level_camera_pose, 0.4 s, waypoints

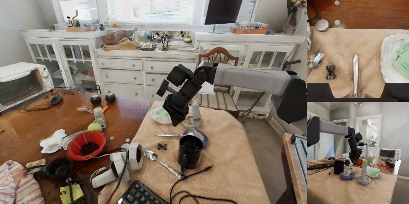R 94 399 503, -47 87 13, 25 -1 97, 28. Camera 489, 0 51 86, 100 0 0
R524600376453587513525499597028

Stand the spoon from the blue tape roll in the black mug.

R525604374457590511524500597028
